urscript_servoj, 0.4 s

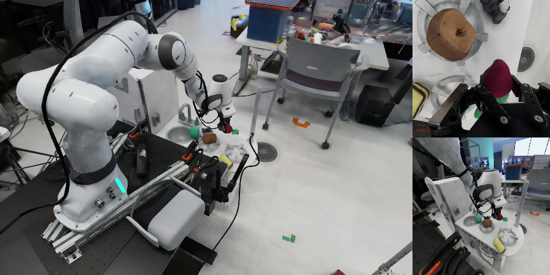R joints 6 77 -13 -77 33 164 58, 706 -83 99, 21 -3 -98, 97 10 21, 47. Camera -253 -527 984, 63 38 -67, 51 -86 0
servoj([0.1063, 1.3417, -0.2283, -1.3452, 0.5760, 2.8541, 1.0165])
rq_move(119)

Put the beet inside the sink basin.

servoj([0.1049, 1.3514, -0.2286, -1.3302, 0.5806, 2.8530, 1.0172])
rq_move(236)
